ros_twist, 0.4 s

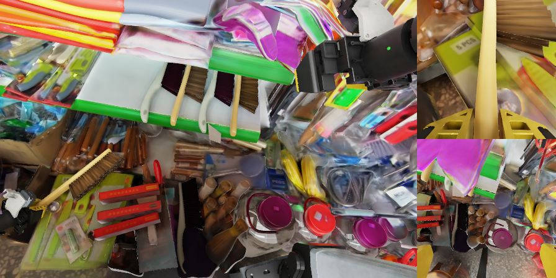R 270 -275 311, 48 1 -88, -2 -100 -3, 93. L 364 428 -276, 51 -61 -60, -76 -64 0, 18. Camera 49 16 537, 51 -23 -83, -22 -97 13

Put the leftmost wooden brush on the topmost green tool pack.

right_twist: {linear: {x: 0.000, y: 0.000, z: 0.000}, angular: {x: 0.00, y: 0.00, z: 0.00}}
right_gripper: {position: 0.093}
left_twist: {linear: {x: 0.005, y: -0.003, z: 0.002}, angular: {x: -0.01, y: -0.02, z: 0.00}}
left_gripper: {position: 0.056}
